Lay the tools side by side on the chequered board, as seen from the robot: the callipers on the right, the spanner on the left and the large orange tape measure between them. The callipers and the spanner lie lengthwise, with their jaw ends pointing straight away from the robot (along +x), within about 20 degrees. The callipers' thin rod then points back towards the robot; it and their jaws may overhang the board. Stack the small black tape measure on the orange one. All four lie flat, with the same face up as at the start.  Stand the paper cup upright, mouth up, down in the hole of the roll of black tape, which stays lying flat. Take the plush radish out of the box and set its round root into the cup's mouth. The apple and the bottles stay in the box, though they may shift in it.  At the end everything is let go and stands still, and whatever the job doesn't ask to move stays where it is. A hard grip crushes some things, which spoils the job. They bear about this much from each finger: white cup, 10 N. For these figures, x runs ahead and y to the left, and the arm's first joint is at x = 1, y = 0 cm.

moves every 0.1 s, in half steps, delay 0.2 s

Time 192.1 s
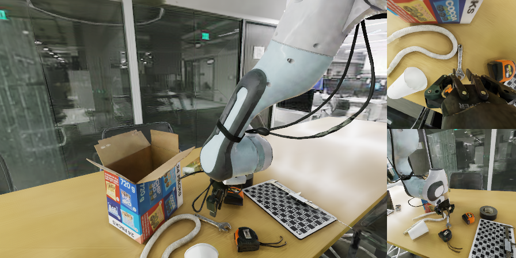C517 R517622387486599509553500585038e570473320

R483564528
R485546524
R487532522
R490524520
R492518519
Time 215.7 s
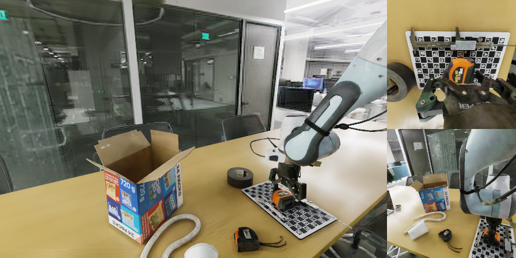C517 R589629412500600500543500410088e618478339

R460370460501508502500
R434382425502512499500
R407422390500516500500
R393454370500520500500
R388476367502524499500
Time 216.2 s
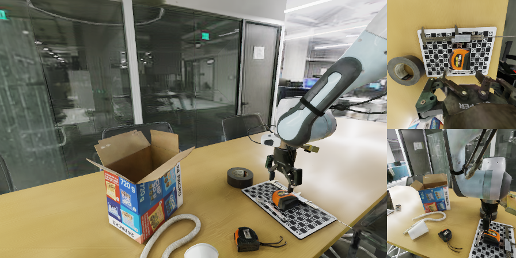C517 R579611407499600500537500407088e613469328

R384486372503526500500
R383488380506526501500
R384486385506526501500
R388490394507526502500
R390494400507526502500
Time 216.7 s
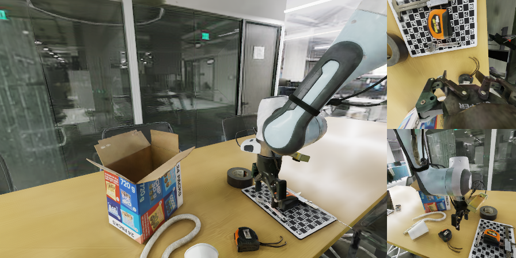C517 R558610385501600497525497403088e604463319

R423514430507520502500
R452534459505514504500
R482530489505508504500
R494524505503506508500
R493514510503504508500
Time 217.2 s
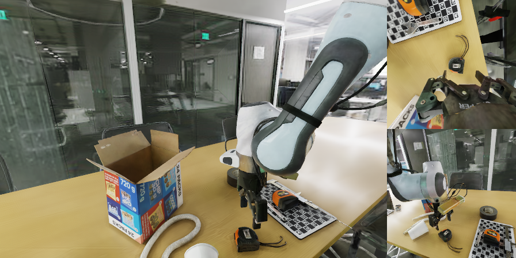C517 R542613368503600499513498401088e597461315

R490508510503502508500
R489502508502500506500
R488502507502500506500
R489502506
R492502503
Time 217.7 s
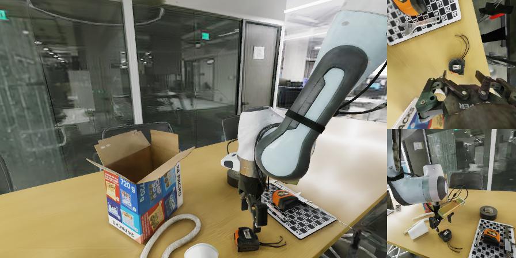C517 R542615368502600499511499401088e597462317

R497502502
hold
hold
hold
hold
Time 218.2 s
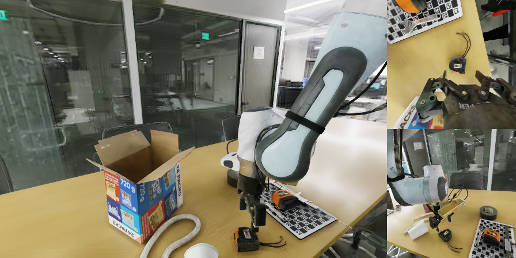C517 R541615369500600500511500401088e596463318

R497520502500502500500
R495540504500506500500
R494568502500506500500
R493588500498506501500
R491586502
R492578503
R490562507
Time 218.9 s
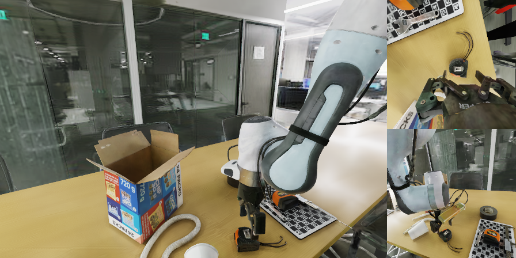C517 R541625368500600500510500400088e594467325

R492548509
R492528509
R493514508
R495504506
R495500506
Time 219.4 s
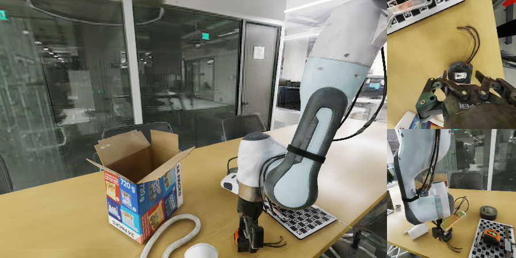C517 R541634368500600499509499400088e591474333

R496498505
R498500504
hold
hold
hold
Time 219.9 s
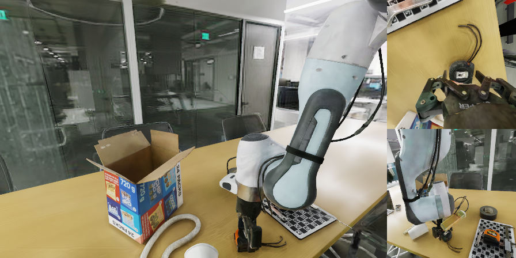C517 R540633369500600500509500400088e591474333

hold
hold
R500500500500500500460
R500500500500500500460
R500500500500500500460
R500500500500500500460
